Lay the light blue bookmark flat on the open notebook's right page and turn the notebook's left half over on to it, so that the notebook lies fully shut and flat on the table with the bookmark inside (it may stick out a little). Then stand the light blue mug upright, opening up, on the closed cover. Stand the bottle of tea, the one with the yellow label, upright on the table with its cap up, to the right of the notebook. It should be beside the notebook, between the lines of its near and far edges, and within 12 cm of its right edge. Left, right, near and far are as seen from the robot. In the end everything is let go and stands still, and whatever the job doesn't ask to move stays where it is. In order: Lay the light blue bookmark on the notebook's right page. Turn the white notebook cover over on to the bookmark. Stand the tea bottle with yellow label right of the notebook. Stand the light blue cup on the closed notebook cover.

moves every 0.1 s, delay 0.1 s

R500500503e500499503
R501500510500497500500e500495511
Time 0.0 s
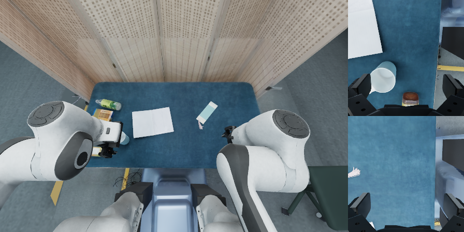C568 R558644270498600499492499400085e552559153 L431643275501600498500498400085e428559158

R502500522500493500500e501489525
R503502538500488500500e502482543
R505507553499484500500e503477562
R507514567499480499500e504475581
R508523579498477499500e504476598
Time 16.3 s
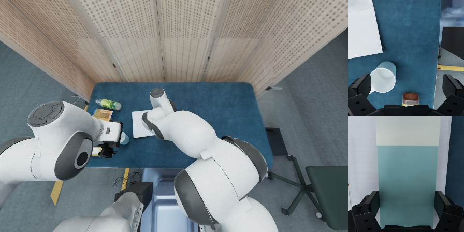C568 R480709330501600498599499517064e525580245 L431643275501600498500498400085e428559158

R495515509
R495513509
R495510510
R495509510
R495510510
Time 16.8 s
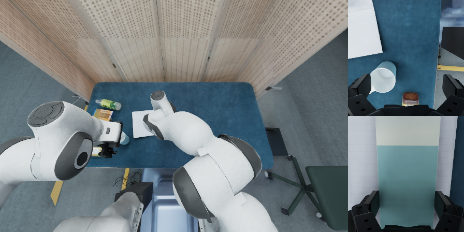C568 R480714330501600498599499517064e524582247 L431643275501600498500498400085e428559158

R494511510
R494510510
R494508511
R494505511
R494503511
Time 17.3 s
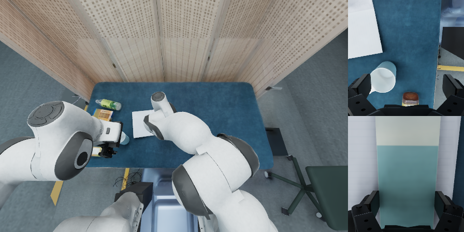C568 R480716329501600498599499517064e524583247 L431643275501600498500498400085e428559158

R494502511
R495502510
R496503509
R498503506
R499502504
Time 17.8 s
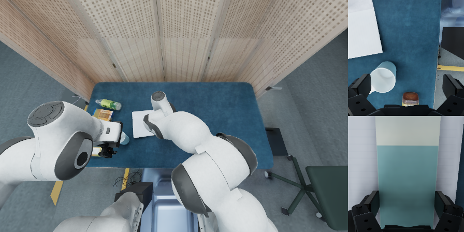C568 R479717332499600499599501517064e523584248 L431643275501600498500498400085e428559158

hold
hold
hold
hold
R501499499
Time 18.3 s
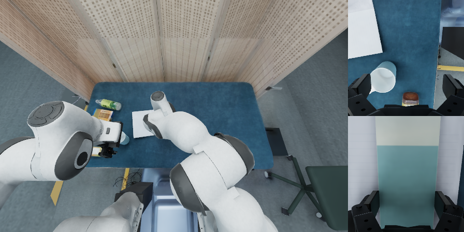C568 R478717333500600500598500518064e522585248 L431643275501600498500498400085e428559158

R501499499
R501499498
R501499498
R501499498
R501499498
R501499498
R501499498
R501499498
R501499498
R501499498
R501499498
R501499498
R501499498500500500516
R501499499500500500516
R500499499500500500516
R500498499500500500510
hold
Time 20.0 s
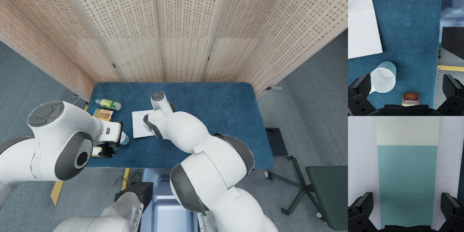C568 R479717332500600500598500518079e522585248 L431643275501600498500498400085e428559158

hold
hold
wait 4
R500489501
R500478501
R505460498500501500500
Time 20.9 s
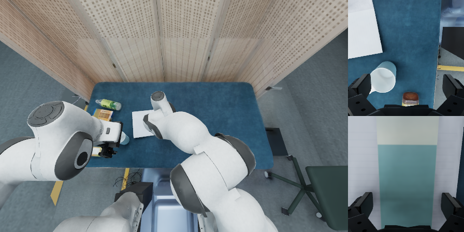C568 R478716332500600500598500518080e523584247 L431643275501600498500498400085e428559158

R511447494
R525450486498503499500
R537459481498504499500
R543471478498505499500
R547480476498505499500
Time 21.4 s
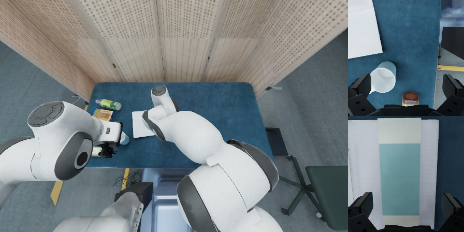C568 R483700331499600502599500515080e527575241 L431643275501600498500498400085e428559158

R548483475498505499500
R545484476498504500500
R544483477499504500500
R544482478500504501500
R542482480500504501500
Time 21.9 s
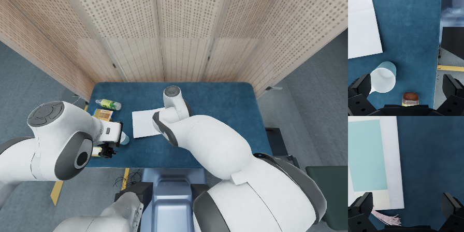C568 R500695324501600499600499509080e535566233 L431643275501600498500498400085e428559158

R543482480501504501500
R543482481501504501500
R542482481501503501500
R542482481501503501500
R542481482502504501500
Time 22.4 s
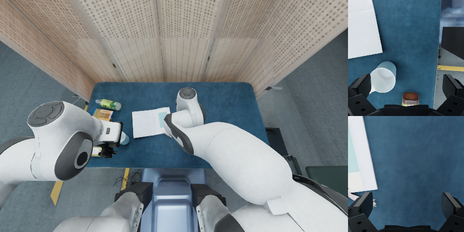C568 R515689316501600498600499503080e542559224 L431643275501600498500498400085e428559158

R541482482502504501500
R542481482502504501500
R543481482501503500500
R543482482501503500500
R544481482501503500500
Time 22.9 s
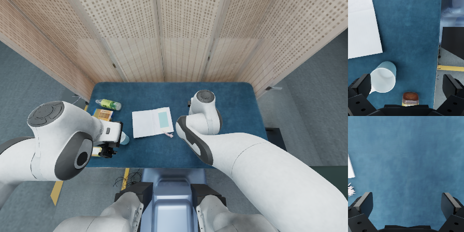C568 R530683310500600499600500496080e548554214 L431643275501600498500498400085e428559158

R545481481500503499500
R545481481500503499500
R546480480500503498500
R546479479500503498500
R545480479499503498500
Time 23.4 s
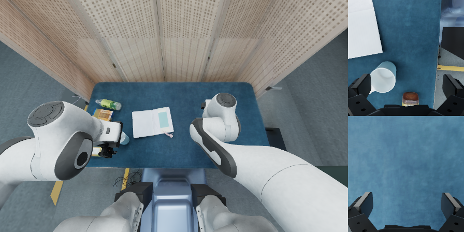C568 R546678304498600500600502490080e554552204 L431643275501600498500498400085e428559158

R544480480499502498500
R541482482499502498500
R536484484
R531486487499501498500
R524488490
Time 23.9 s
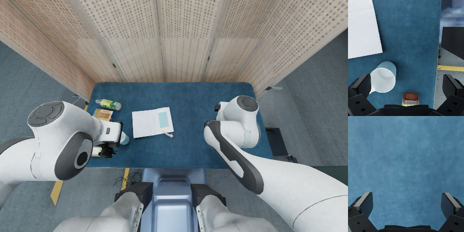C568 R559672297498600500599502486080e558550194 L431643275501600498500498400085e428559158

R521490492499501498500
R519491493
R518492493
R518492494
R518492494
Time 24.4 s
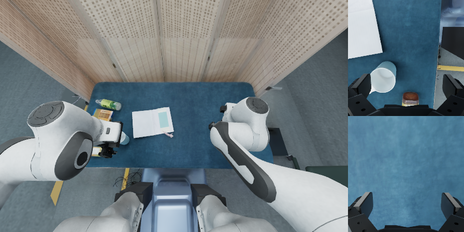C568 R564670295498600501599502484080e559550190 L431643275501600498500498400085e428559158

R518492494499500498500
R518493495
R515494496
R512495497499499497500
R510495497499499497500
